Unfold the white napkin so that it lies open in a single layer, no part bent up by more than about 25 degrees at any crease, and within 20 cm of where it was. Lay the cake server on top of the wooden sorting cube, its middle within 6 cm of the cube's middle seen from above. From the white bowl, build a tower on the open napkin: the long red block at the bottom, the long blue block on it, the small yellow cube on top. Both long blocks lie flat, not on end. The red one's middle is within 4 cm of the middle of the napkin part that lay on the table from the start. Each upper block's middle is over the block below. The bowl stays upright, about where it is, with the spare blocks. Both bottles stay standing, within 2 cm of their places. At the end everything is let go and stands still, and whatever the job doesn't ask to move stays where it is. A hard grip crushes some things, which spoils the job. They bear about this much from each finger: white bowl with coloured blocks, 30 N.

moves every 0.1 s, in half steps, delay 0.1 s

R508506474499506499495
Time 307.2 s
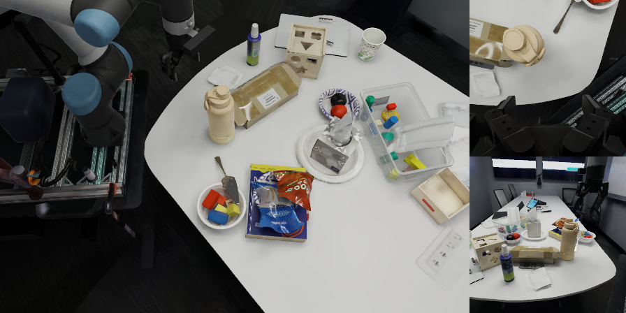C563 R466695419497600500437498422085

R515512448496510496495
R532526398490520492486
R546538356488530489486
R557560327484538488479
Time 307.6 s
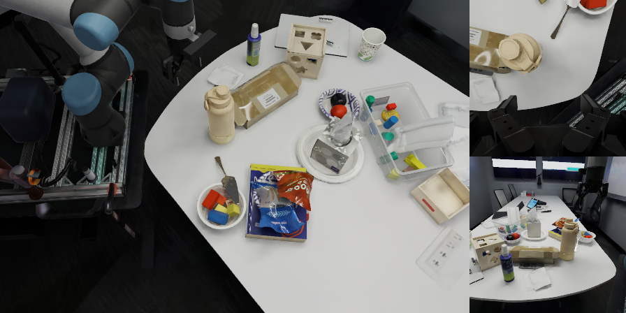C563 R469696413499600498434498425081

R565576312482544486480
R570608321481548485476
R571632334481550485478
R572662368480552483476
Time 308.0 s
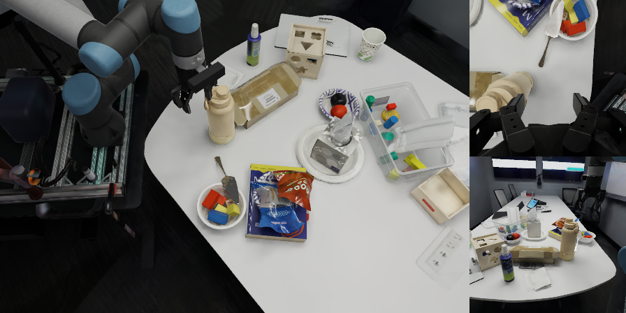C563 R477704392504599491422497437062

R569686397480552483479
R566704433481550485478
R563714459481548485481
R544668480486536491489
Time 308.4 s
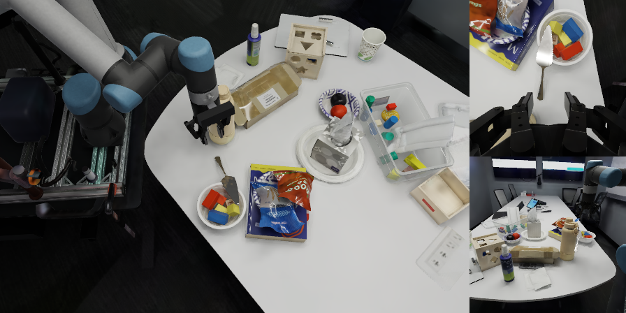C563 R486724378508598481411499455040

R527618494490524492491
R511570501494514497500
R503538503499506499500
R498520504
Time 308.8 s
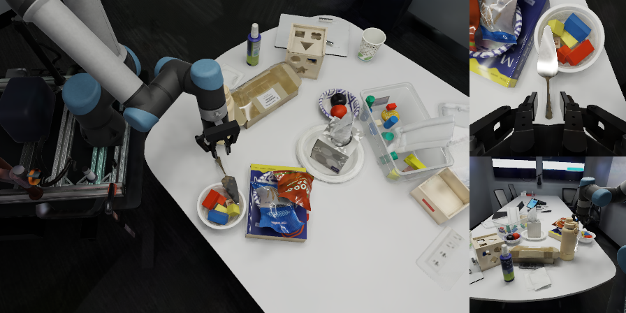C563 R491740376509596475406500467030

R497512503
R497508503
R497504503
hold
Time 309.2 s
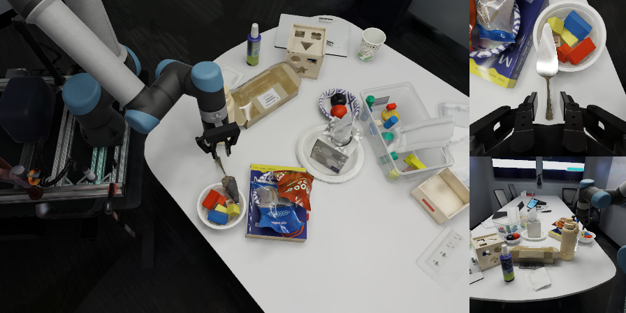C563 R491742376509596475405500467030

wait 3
R503514497
R505530493500498500500
R509562486500496500500
R511590479500494500500
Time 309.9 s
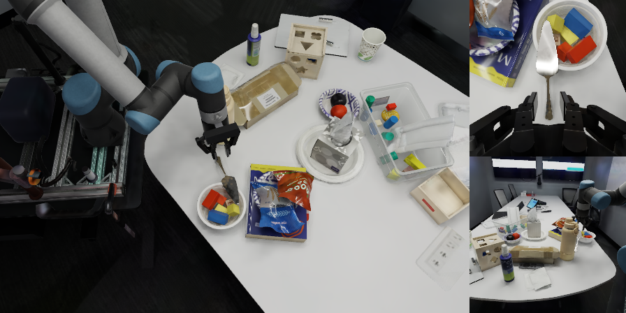C563 R491744376509596475406500467030

R511608476500494500500
R510620478
R507616483
R505610488
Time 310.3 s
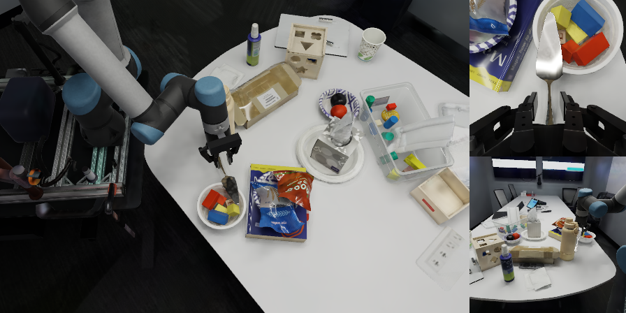C563 R492755374509597476407500464030

R500590492
R500570494
R499546496
R499528496
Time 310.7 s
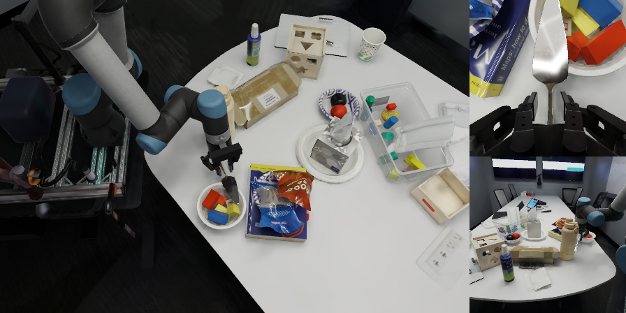C563 R493766373510597476407500464030

R499516496500500500470
R499508496500500500470
R499504496500500500470
hold
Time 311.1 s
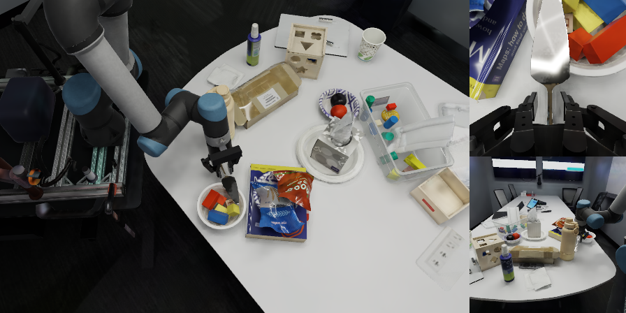C563 R493769373510597476407500464024

R500498500500500500483
R500498500499500501494
R500498500499500501493
R500498500499500501493
R500476500
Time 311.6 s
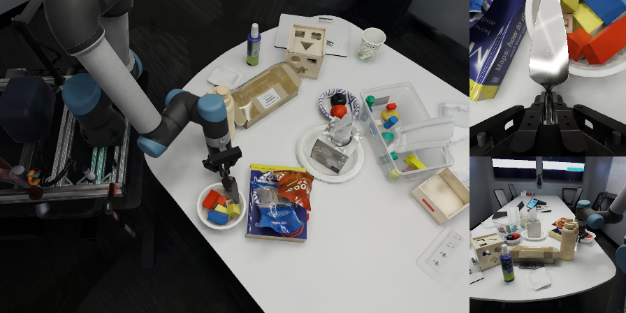C563 R492769373510596475407500464007

R503456500
R506412500
R510374499500498500493
R517330504501488501493
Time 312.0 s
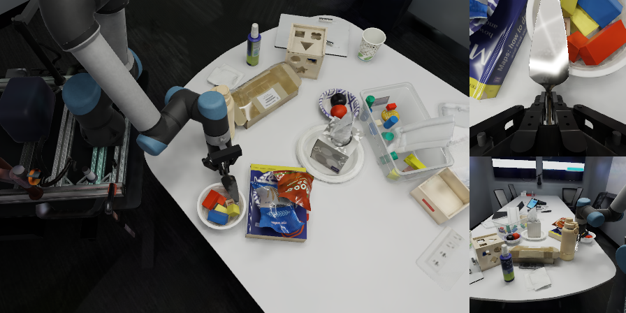C563 R492765373509597475407499464007

R521296508503480503493
R525274515506472503493
R527260518507468505493
R532256533508464506493
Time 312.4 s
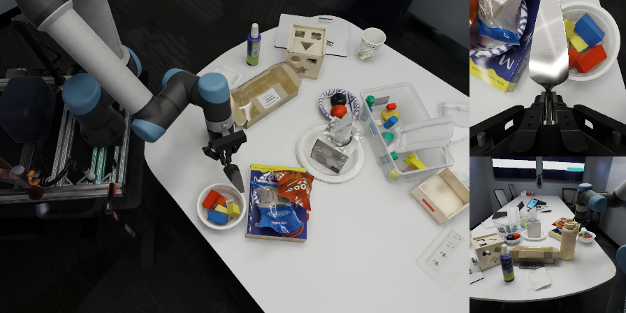C563 R494744373509597477409498458007

R537256544507462507493
R554274578508458509493
R565294608508456509493
R582340647509454510493
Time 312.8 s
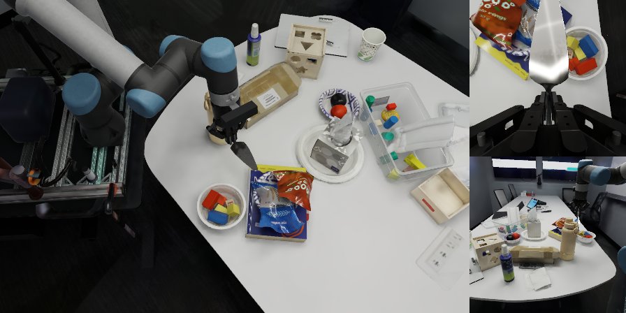C563 R499716378508598482417497445007

R592378676509456510493
R600422698508458509493
R605456712508460509493
R608480718508462509493
